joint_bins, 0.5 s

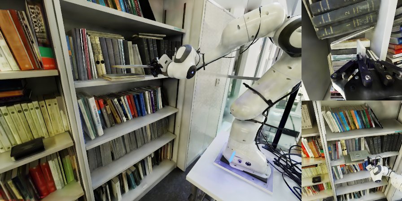R joints -12 -27 28 -137 -135 152 62, 584 147 517, 99 -10 3, 3 0 -100, 11. Camera -45 784 567, 65 -69 -32, -72 -69 2

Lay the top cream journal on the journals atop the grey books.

128 125 129 136 140 132 114 1
